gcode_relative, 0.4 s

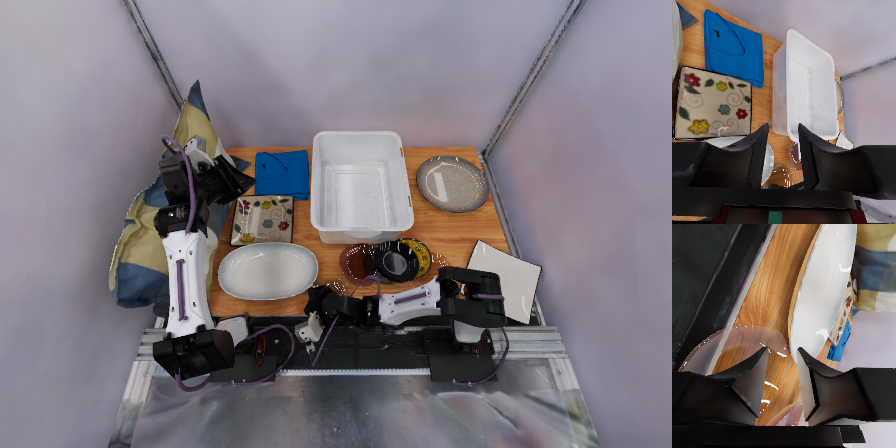R 120 115 52, 30 76 -58, 52 38 76, 39. L 332 279 333, 85 -32 -41, -1 -79 61, 35. Camera -168 54 963, 51 -1 -86, 0 -100 1

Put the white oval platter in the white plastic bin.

T1 G91 G1 X0.2 Y0.4 Z0.8 A0.2 B-0.2 C-0.2 S39.2
T2 G91 G1 X0.0 Y0.1 Z-0.8 A0.0 B0.1 C0.0 S34.3
